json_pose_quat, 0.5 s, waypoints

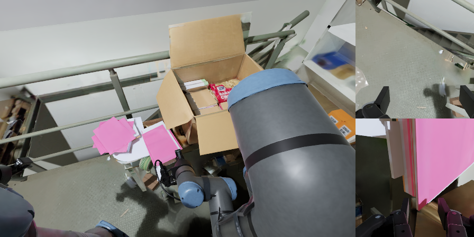R 392 -106 85, 74 -10 -67, 68 8 73, 40. L 458 542 191, 42 18 -89, 55 -83 9, 88. Camera 69 0 842, 58 -18 -80, -29 -96 0
{"right": {"position": [0.392, -0.106, 0.085], "rotation": [0.328, 0.633, 0.658, 0.241], "gripper": 0.040}, "left": {"position": [0.458, 0.542, 0.191], "rotation": [0.025, -0.927, -0.289, -0.237], "gripper": 0.088}}

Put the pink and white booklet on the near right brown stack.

{"right": {"position": [0.413, -0.112, 0.069], "rotation": [0.390, 0.613, 0.630, 0.272], "gripper": 0.030}, "left": {"position": [0.458, 0.541, 0.191], "rotation": [0.025, -0.927, -0.290, -0.237]}}
